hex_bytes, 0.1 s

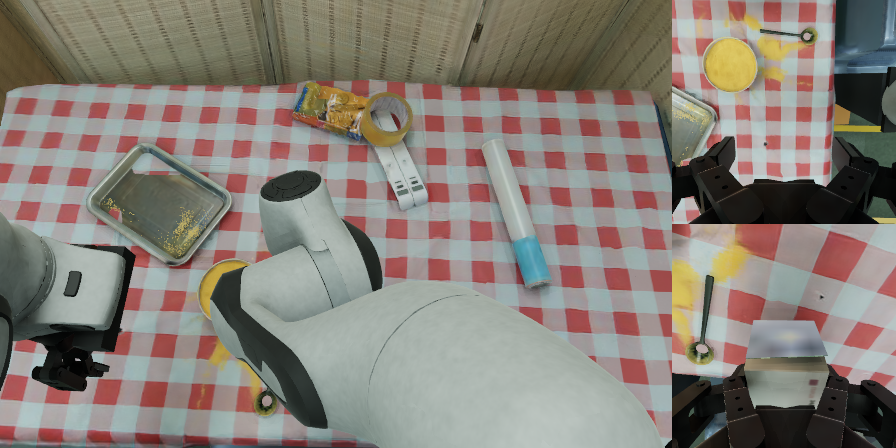R -24 777 107, 10 90 -42, 97 -1 22, 52. L -274 569 103, 2 100 -2, -5 -2 -100, 85. Camera 864, -1 93 38, 100 1 0

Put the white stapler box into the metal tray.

7F781A7C88A07FD956DBC84C7C98247EF834827002
